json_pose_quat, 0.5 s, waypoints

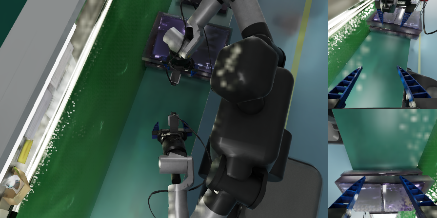R 290 -306 109, -1 -11 -99, 100 2 -1, 101. L 254 -36 126, 29 -74 -61, -93 -36 -1, 102. Camera 128 462 1561, 11 -36 -93, -95 -30 0
{"right": {"position": [0.290, -0.306, 0.109], "rotation": [0.035, 0.698, 0.714, -0.040], "gripper": 0.101}, "left": {"position": [0.254, -0.036, 0.126], "rotation": [0.247, 0.740, -0.507, 0.366], "gripper": 0.102}}

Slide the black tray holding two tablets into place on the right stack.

{"right": {"position": [0.291, -0.294, 0.139], "rotation": [0.037, 0.699, 0.713, -0.037], "gripper": 0.102}, "left": {"position": [0.255, -0.036, 0.126], "rotation": [0.248, 0.740, -0.507, 0.367]}}
